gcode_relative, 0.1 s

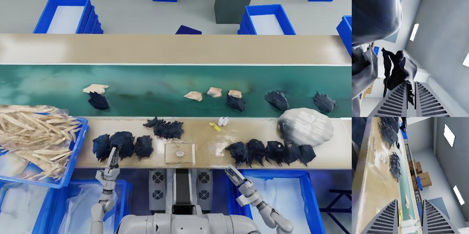R 288 -280 145, 81 58 -9, 22 -17 96, 49. L 406 421 176, 91 -18 38, -31 33 89, 15. Camera 53 55 1360, 44 -1 -90, -1 -100 1

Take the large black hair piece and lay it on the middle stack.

T1 G91 G1 X-0.2 Y-0.5 Z-0.7 A-0.2 B0.1 C0.0 S50.1
T2 G91 G1 X-0.7 Y2.1 Z-2.4 A0.2 B0.0 C-0.1 S0.0
